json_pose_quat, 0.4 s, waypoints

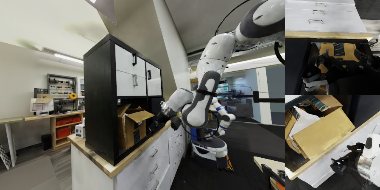R 669 9 152, 68 0 -74, 0 100 0, 88. Camera 371 518 373, 58 -82 4, -81 -58 -5
{"arm": {"position": [0.669, 0.009, 0.152], "rotation": [0.363, -0.001, 0.932, 0.000], "gripper": 0.088}}

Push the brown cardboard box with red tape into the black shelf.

{"done": true}
